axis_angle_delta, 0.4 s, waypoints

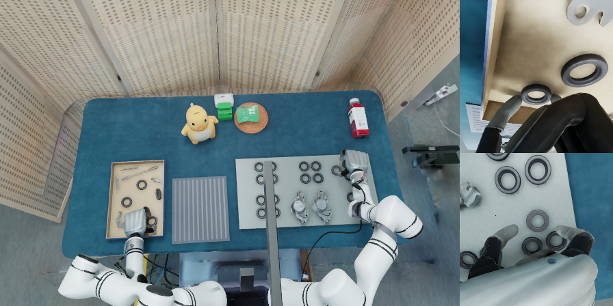R 468 -428 72, 3 10 -99, 97 -26 0, 54, tips 24 92 124, 19 137 143, -2 80 88, -16 86 79, -35 85 78. L 288 352 17, 21 -46 -86, 91 42 0, 38, tips -9 88 123, 5 121 153, 10 74 84, 22 85 73, 39 88 65. Camera 58 49 1342, 36 -2 -93, -4 -100 0

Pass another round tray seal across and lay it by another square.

right position: 0.0 -0.1 0.0; rotation: -0.67 -0.70 0.26 0.1; gripper: 6.0; thumb: 0.0 0.1 -0.1
left position: -0.2 0.0 2.5; rotation: -0.03 1.00 -0.07 0.6; gripper: 3.3; thumb: 0.0 0.1 -0.1; index: 0.0 -0.1 0.0
